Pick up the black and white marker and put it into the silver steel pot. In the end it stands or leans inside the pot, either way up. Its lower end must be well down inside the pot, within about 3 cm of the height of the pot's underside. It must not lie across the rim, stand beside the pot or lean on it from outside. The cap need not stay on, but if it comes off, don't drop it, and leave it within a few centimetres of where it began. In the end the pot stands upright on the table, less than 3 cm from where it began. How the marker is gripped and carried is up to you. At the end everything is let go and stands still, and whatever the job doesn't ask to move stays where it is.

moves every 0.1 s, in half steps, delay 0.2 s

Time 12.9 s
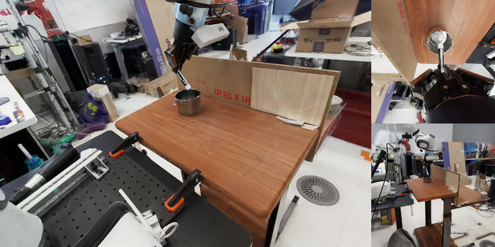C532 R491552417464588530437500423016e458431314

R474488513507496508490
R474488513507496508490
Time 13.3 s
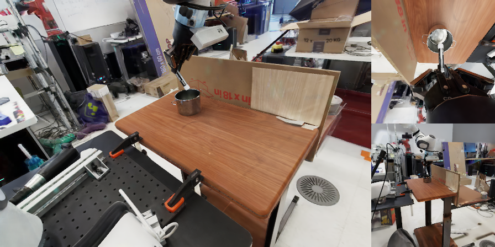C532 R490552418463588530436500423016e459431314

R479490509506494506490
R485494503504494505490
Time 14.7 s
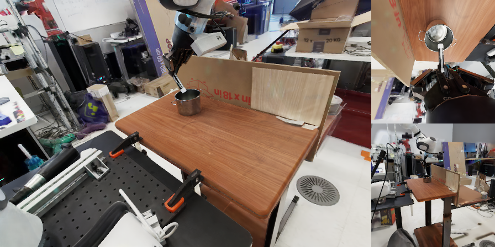C532 R487555418457585532438499421016e461433314

R524554495499502495490
R523544497500500493490
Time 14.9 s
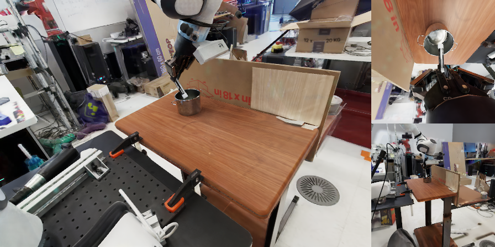C532 R488560417457584533438499421016e464435315

R523538497498500492490
R522532499498500492490
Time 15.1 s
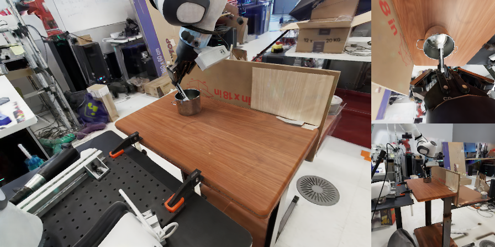C532 R489564416457584533438498422016e465437315

R520532498498500492490
R520532498498498492490
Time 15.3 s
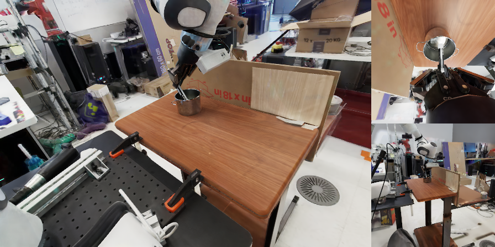C532 R489565416457584533437499422016e466438315

R521532496498498492490
R521530496498498492490
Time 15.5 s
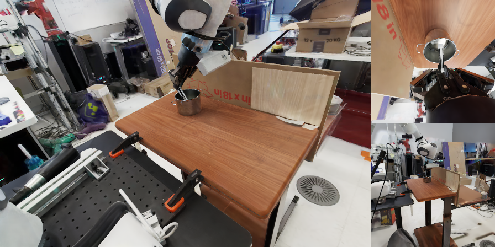C532 R490567416457584533437499422016e467439315

R520526498498498492490
R517520498496498491490
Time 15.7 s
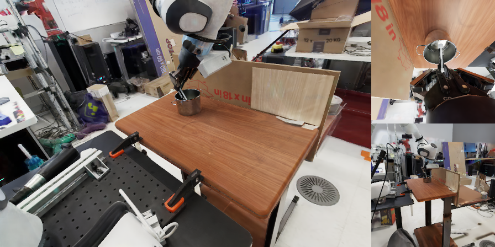C532 R490568415456584534437499422016e468439316

R517516498496498491490
R515514497496498491490
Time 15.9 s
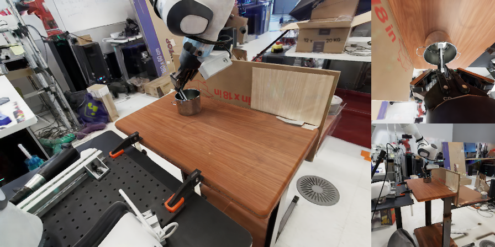C532 R490569415456583534437499422016e468440316

R514514499496500491490
R513514498496500491490
